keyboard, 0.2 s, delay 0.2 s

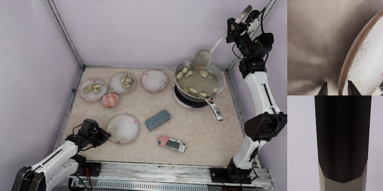R 393 436 685, -36 -31 88, 91 6 40, 9. L -226 940 315, 48 81 32, 67 -58 46, 24. Camera 965, -1 84 54, 100 1 0

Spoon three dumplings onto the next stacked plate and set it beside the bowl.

R> x9 L> r1 w1 x3
